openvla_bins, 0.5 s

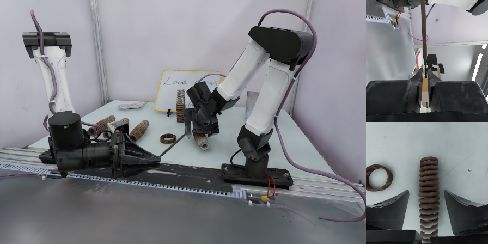R 63 47 901, -11 25 96, 99 -4 13, 74. L -61 83 483, 97 -5 22, 5 -90 -42, 4. Camera 403, 0 -93 -36

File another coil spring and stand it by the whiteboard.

128 128 128 128 128 128 222 128 128 128 128 128 128 0
